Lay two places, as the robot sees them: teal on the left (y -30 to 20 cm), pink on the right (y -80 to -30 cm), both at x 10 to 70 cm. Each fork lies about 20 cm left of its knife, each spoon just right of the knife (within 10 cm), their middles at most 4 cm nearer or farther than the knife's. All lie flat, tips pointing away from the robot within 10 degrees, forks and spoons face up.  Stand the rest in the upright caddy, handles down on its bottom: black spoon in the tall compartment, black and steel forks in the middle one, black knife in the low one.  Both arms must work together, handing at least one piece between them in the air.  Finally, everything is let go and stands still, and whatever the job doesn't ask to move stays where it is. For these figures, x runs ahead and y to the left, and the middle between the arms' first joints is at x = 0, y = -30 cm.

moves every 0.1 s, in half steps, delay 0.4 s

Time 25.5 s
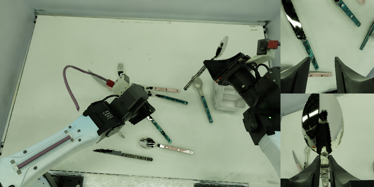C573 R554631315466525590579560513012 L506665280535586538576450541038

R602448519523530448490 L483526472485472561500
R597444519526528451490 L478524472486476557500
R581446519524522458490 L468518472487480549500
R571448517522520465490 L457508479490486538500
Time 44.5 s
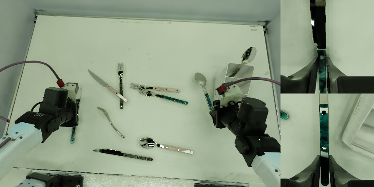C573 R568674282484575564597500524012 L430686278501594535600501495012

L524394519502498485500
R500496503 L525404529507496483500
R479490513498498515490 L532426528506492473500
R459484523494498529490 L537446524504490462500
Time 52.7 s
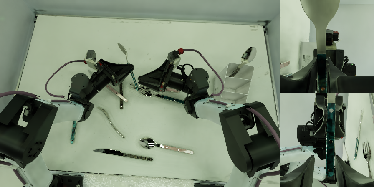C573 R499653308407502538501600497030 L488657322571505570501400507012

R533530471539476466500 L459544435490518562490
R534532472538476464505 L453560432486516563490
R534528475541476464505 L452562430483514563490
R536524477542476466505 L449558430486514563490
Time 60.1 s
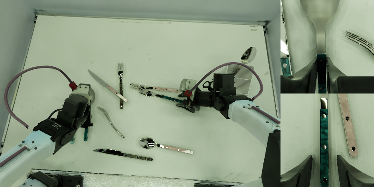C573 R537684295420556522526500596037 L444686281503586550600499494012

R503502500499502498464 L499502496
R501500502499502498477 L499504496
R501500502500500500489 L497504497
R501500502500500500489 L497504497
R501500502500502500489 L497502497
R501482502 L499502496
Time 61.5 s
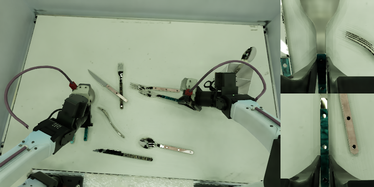C573 R537679295421557522527501596012 L444686281503586550600499494012

R497476503 L499504496
R497476505 L499504496
R495476507 L499502496
R497480505 L497504497
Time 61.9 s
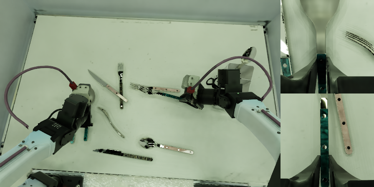C573 R537675295421557522527501596012 L444686281503586550600499494012

R497488503 L499504496
R497496500 L499504496
L499502496
L497504497
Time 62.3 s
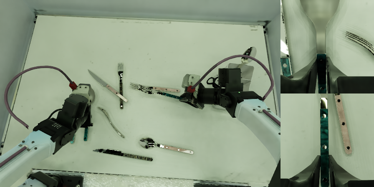C573 R537674295421557522527500596012 L444686281503586550600499494012

L499504496497500500519
L499504496497500500519
L499478496497500500518
L505456493
L505430493
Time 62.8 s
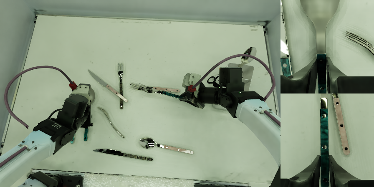C573 R537672295421557523527500596012 L444686281503586550600500494013

L509406498
R476498491499504498490 L521388511498494491500
R454492484499508498490 L526388514494486487500
R431486476500514497490 L525410507485478486505
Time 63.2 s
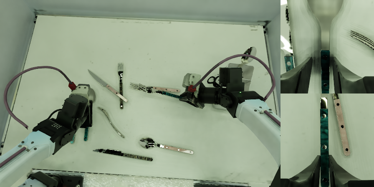C573 R537672295420556522527500596012 L442685280500587549600502495030

R417482469500516494490 L520434498480474486505
R419482478502522493490 L519454491477472486500
R427484487503528492490 L520460490477472486500
R431490491503532492490 L524454494478470484500
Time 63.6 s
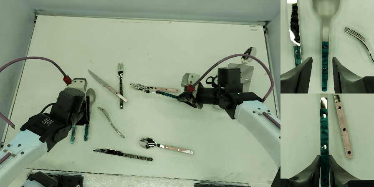C573 R533671294420555522528502596012 L443672282500588548600501499031

R431490491503532492490 L527448500480468483500
R430486493505534493490 L525448502480468483506
R429484495506534495490 L524450500480468483506
R429482495506536495490 L521450497480468483500
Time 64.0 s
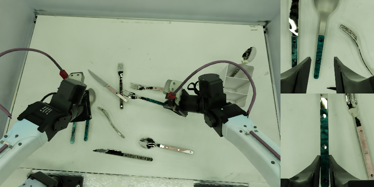C573 R518667287421556523531504595012 L445668281497592538599499511035

R431482497509536495490 L520450498480466483500
R431478500509538495490 L520448498480466483500
R427468505511538498490 L521448497478466484500
R421458513513538499490 L521448497478466484505
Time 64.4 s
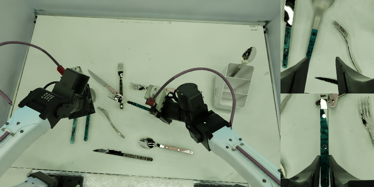C573 R505665281424559528538505593012 L448664282496596529597496525040

R418456516514538501490 L523446496477464483505
R429468517511536498490 L519448494478466484500
R438482512509536495490 L520446493476462484500
R443486508508534493490 L523446490471460483500
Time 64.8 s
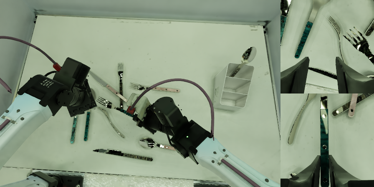C573 R493665274429562533545505589012 L451660283497598520592495539041

R450486510509532495490 L526448490470456481506
R458486510507530496490 L525452489467452481506
R480492517507526496490 L529468485470456481500
R496496525509522498490 L534482481471460483500
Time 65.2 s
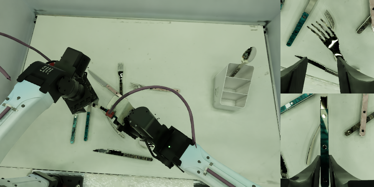C573 R480659271431561539553504585012 L453656284498599510584496553044

R504498526510518496490 L532498479480472486500
R503498524510514496490 L527504482488482489500
R501496523510514496490 L521506484492490491500
R501496523510512496490 L518508484495494491500
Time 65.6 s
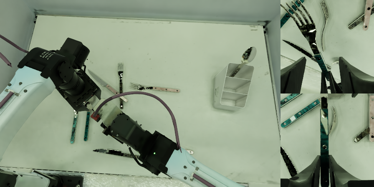C573 R473658269435562543558505581012 L456654285503600498572499569050

R499496520510510499490 L519504491498494491500
R499494514508508501490 L517496493501496492500
R499492511507506502490 L519494494501498492500
R497492508505504503490 L516496494499498493500
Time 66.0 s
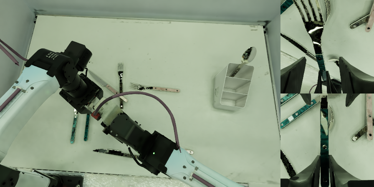C573 R473658270437563546561504579012 L458658283505600492566503575050

R495492507 L517498493499498493500
R495494504 L516498491499498493500
R496496501 L515494492499498493500
L513488494499498493500
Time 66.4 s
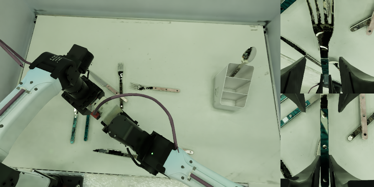C573 R474658272440562550564500577012 L459660283505600492565503576050

L513484494499498493500
R500502497 L512484492498498491500
R500502497 L512484492496498493500
R500504497 L509484492498498494500
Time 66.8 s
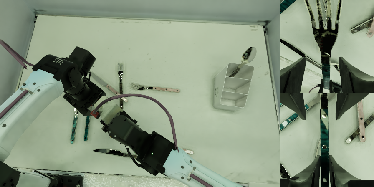C573 R473657273439560551565500576012 L459663283506600492565503576050

R500504497 L508486493
R502502496 L505486496
R500502497 L502488499
R500502497 L499488498
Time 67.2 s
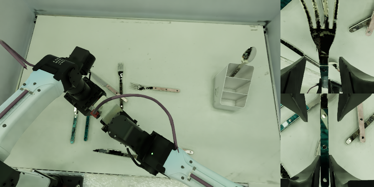C573 R473657273439560552565500576012 L460662283507599492564502576050

R500502497 L498488501
R500502497 L500488503
R500502497 L500490506
L500492506
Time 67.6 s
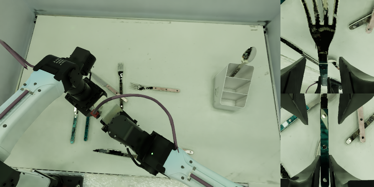C573 R473657273439560552565500576012 L461662282509599491564502577050

R502502499 L500496506
hold
hold
hold
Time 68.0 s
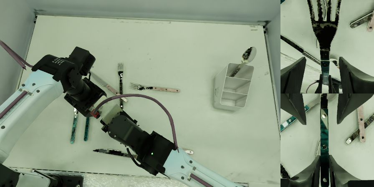C573 R473657273439560552565500576012 L461661282509599491564502577050

hold
L503504503500500500489
L504508505500502500489
L502508506500500500460
L502508506500500500461
L502508506500500500471
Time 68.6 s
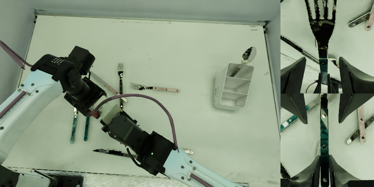C573 R473657273439560551564500576012 L461660282509599491564501577049

L503508503500500500489
L501508504500500500489
L501508504500500500489
R503502500500500497519 L501508504
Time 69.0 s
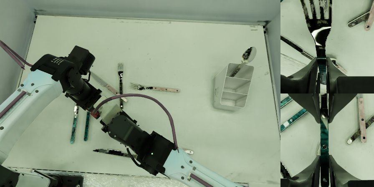C573 R473657272438560551564501577012 L461660282509599492564500577012

R503502500500500497519 L503508503
R503502500500500497517 L501508502
L501508502
L501508502
L500506500
L500504500
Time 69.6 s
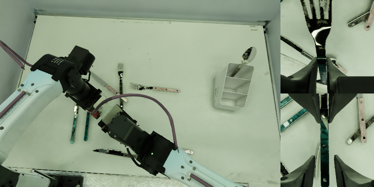C573 R473657272438560551564501577029 L461660282509599492564500577012

R511480491 L479502516
R520458483 L457502533
R518454500 L431506531501510502490
R513448521 L410506528501520502490
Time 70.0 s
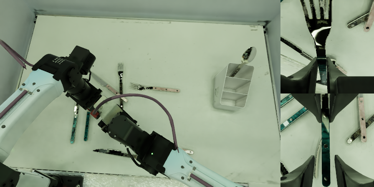C573 R473658272439561551564501577030 L461661283509599492564501577012

R505456539503500503500 L406506514501530502490
R495486558500498500506 L405510501503540503490
R490514570499498498506 L404514491503544503490
R482542577496496495505 L399518485501546504490
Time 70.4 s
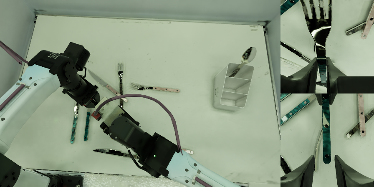C573 R475656271440563550564500577030 L456662287509599492564501577012

R487540552496494495500 L425518481498536504490
R481528554497492500500 L425516481500538503490
R475514562501492504500 L423516482500540503490
R468516579502494506500 L408520480500544503490
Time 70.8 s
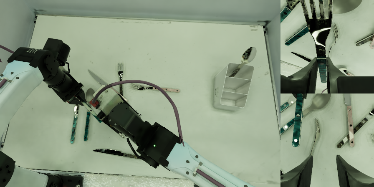C573 R474652279441561552565499576035 L442663289508599492573499568012

R479518561 L423516482500532503490
R481522554501494502506 L422518481500536503490
R477514555501494504506 L422518481500538503490
R469510570502494506500 L409520481500542503490
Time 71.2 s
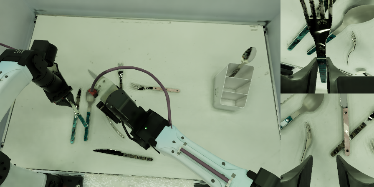C573 R472659288442565549565500576035 L432665288507599492583499556012

R482512556501496504500 L426518482497532503490
R490520546 L425520481497536503490
R490518538 L425524481497540503490
R483514544501494502500 L411526480497542503490
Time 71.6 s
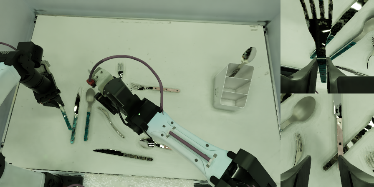C573 R469663296442565549564500577041 L420667288505600492590499544012

R489512536 L426522480497532503490
R497514530 L425522481495534504490
R499514523 L423522479495538504490
R494510527 L411524480496542501490
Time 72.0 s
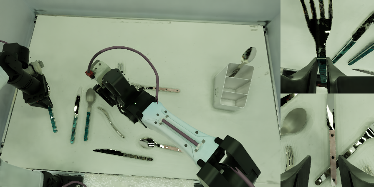C573 R467666303442565549564500577041 L409669287504600493595499531012

R496508522 L426520482496532501490
R500508516 L429528486497534503490
R504506510 L438532493500536503490
R501502507 L438536493501536502490
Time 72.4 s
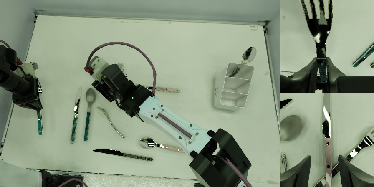C573 R465668307442565549564499577041 L398671286502600493598499518012

R501502507 L452530491498528501490
R501502507 L465534488498518501490
R502502506 L481538487496514501490
R502502506 L488542486496510501490
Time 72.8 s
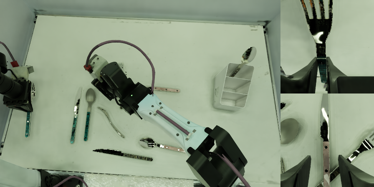C573 R465669309442565549564499577041 L388675286500600493600500504012

L490540485494506500490
L490534485
L490522485
L491522484
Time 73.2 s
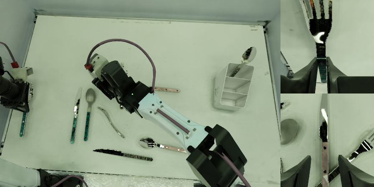C573 R465669310441565548563500578041 L383679286499600494600501496012

L495522483
L497526481
L498528480
L497522481
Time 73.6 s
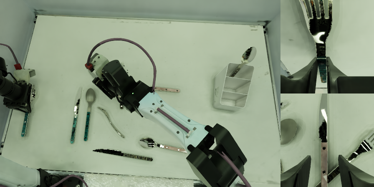C573 R465669310441565548563500578041 L382683286499600494600500495012

L497516481
L497510484
L497510484
L497510484
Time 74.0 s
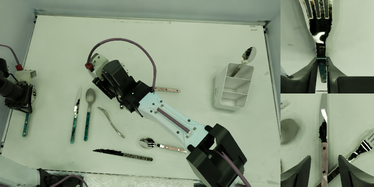C573 R465669310441565548563500578041 L382685286499600494600500495012

L497510484
L497508484
L498508489
L498508489
L499508487
L501506489
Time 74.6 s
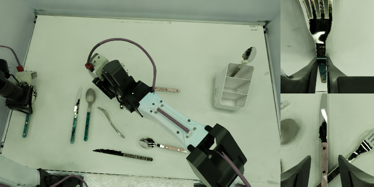C573 R465669310441565548563500578041 L382686286499600493600501495012

L501508489
L499506490
L501506492
L501508492
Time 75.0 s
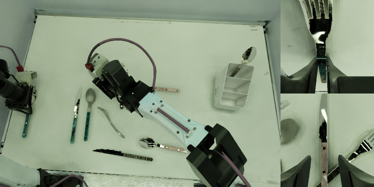C573 R465669310441565548563500578041 L381686285499600493600501494012

L501506492
L501506492
L501506492
L501506492
R496516501 L501506492
R491532505 L501506492
R490548506500500500495 L501506492
R488552508500500500495 L501506492
R489536509 L501506492
R491522508504500505500 L501506492
R489514509505500506500 L501506492
R491514508505500506500 L501508492
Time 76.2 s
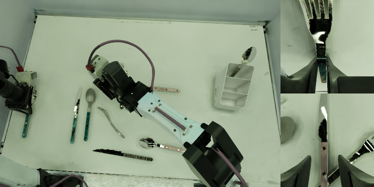C573 R465674310442567546563500578039 L381686285499600493600501494012

R494524505 L501506492
R498530501 L501506492
R500530500 L501506492
R502530499 L501506492
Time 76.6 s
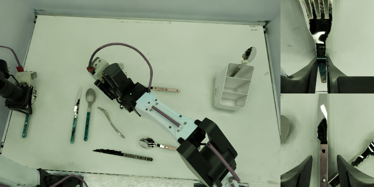C573 R464678311442567547563500578037 L381686285499600493600501494012

R503532497 L501506492
R503530495 L501506492
R505528493 L501506492
R506524492 L501506492
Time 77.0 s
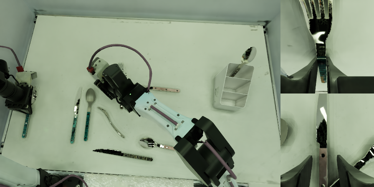C573 R464680312441566547563500578037 L381686285499600493600501494012

R505522493 L502506490
R508522493 L501506492
R506522492 L502506490
R505520493 L501506492
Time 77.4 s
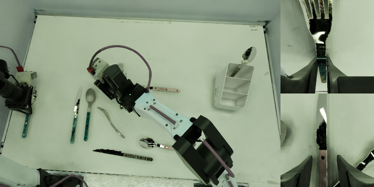C573 R463681312441565548563500578037 L381686285499600493600501494012

R502510496 L502506490
L501506492
L501506492
L501506492
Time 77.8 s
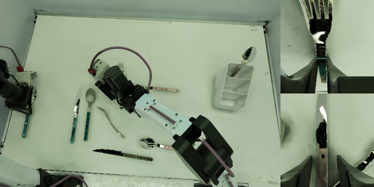C573 R464683311441565547563500578037 L381686285499600493600501494012

L502508490
L501506492
R502500499500500500464 L501506492
R500500500500500500464 L501506492
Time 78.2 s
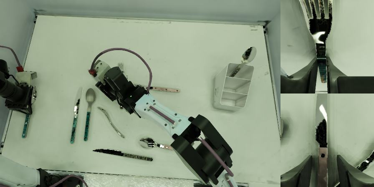C573 R464684311441565547563500578037 L381686285499600493600501494012

R500498500500500500477 L502508490
R500498500500500500489 L501506492
R500498500500500500489 L501506492
R500498500500500500489 L501506492
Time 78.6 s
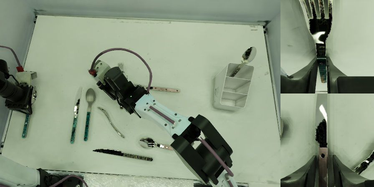C573 R464684311441565547563500578018 L381686285499600493600501494012

R500480500 L502506490
R500462500 L502506490
R500432500 L501506492
R500404500 L501506492
R500404500 L501506492
R497410503 L502506490
R494424505505500506490 L501506492
R494440505505500506490 L501506492
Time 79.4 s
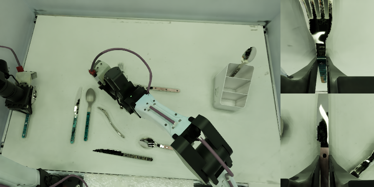C573 R464684311442566547563500578013 L381686285499600493600501494012

R492446507505500506490 L501506492
R492444507505500506490 L501506492
R492446509505500506490 L501506492
R492452509507500505490 L501506492
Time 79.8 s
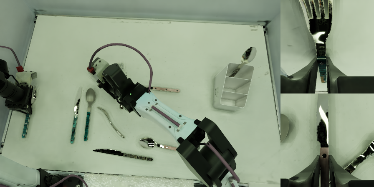C573 R465679310442568546563501578013 L381686285499600493600501494012

R495470507504502505490 L501506492
R500496500 L501506492
R503514497 L501506492
R503520497 L501506492
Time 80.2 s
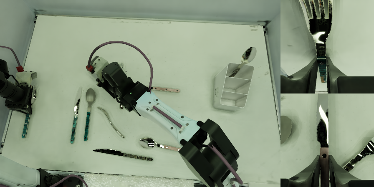C573 R464674311442567547563500578013 L381686285499600493600501494012

R503518497 L501506492
R503518497 L501506492
R503518497 L501506492
R503518497 L501506492
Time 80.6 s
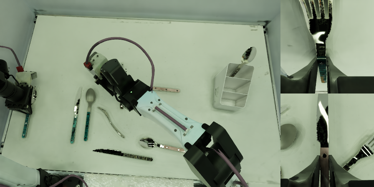C573 R464670311440564548563500578013 L381686285499600493600501494012

R503518497 L502506490
R503518497 L501506492
R503516497 L502506490
R502516499 L501502492
R502516499 L501496492
R502516499 L501496492499500498519
R502510499 L501496492499500498519
L501496492499500498518
L502492499
L504492502
L504492502
